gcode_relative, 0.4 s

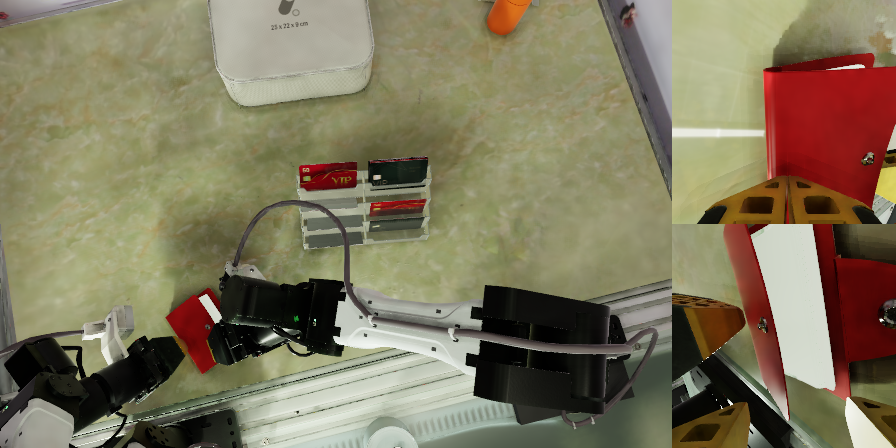R 131 179 43, -14 69 -71, 12 -70 -70, 47. L 141 268 22, 25 -60 -76, 29 -70 65, 0. Camera 144 17 808, 16 -4 -99, -23 -97 0

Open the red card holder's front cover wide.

T1 G91 G1 X0.0 Y0.0 Z0.0 A0.0 B0.0 C0.0 S48.3
T2 G91 G1 X-1.0 Y4.9 Z6.2 A-1.8 B-1.2 C0.6 S0.0
